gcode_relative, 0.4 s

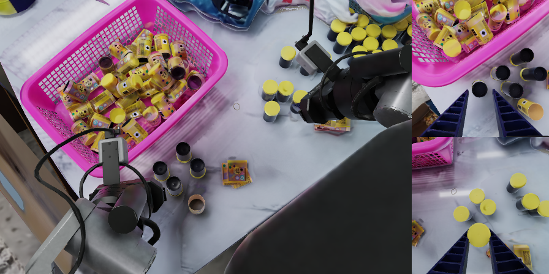R 318 -324 79, 52 12 -84, 11 -99 -8, 30. L 377 25 69, 41 -31 -86, -50 -86 8, 40. Camera 143 43 899, 26 -20 -94, -61 -79 0

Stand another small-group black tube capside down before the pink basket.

T1 G91 G1 X-0.8 Y30.9 Z49.3 A15.7 B11.5 C-11.5 S19.0
T2 G91 G1 X-3.3 Y-0.2 Z35.5 A-17.5 B4.9 C1.1 S41.2
